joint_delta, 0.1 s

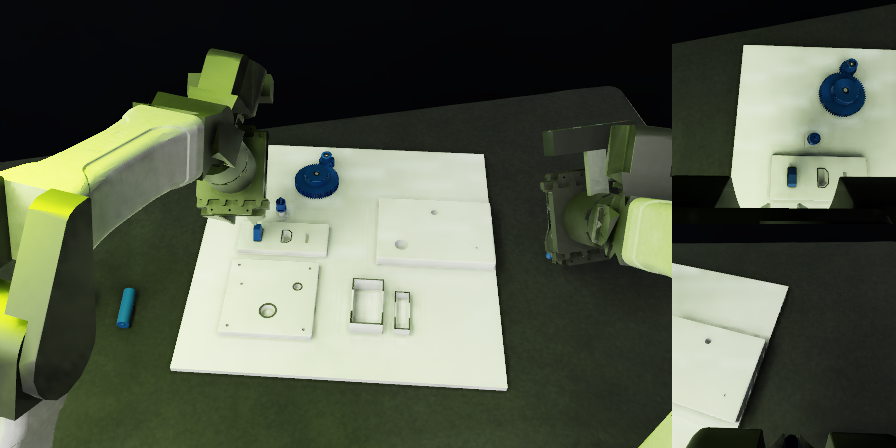R joints -20 86 42 0 -15 -14, 352 -345 61, 74 0 -67, 0 -100 0, 9. L joints -28 123 99 -33 -7 -13, 456 19 75, 54 -15 -83, -24 -97 2, 23. Camera -131 12 717, 65 -12 -75, -19 -98 0

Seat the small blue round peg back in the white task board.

R536463550397515512491 L548406409509517534501
